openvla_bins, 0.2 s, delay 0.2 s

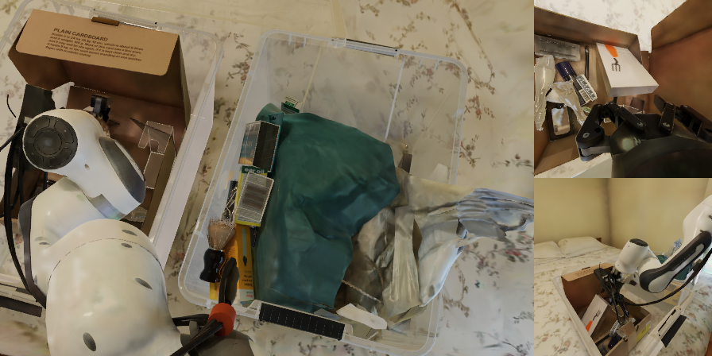R -321 -87 968, -13 -12 98, 26 -96 -8, 82. Camera 958, 0 -33 -94

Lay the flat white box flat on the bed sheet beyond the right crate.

116 124 124 134 128 89 238
